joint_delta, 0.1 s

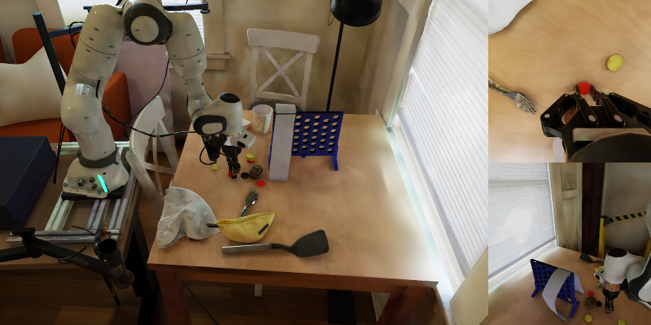R joints 11 29 -1 -142 -3 171 0, 448 90 12, 1 0 -100, -26 97 0, 31. Camera 457 -1002 1009, 2 76 -65, 100 -4 0

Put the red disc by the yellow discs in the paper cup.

R505428506475504449506481
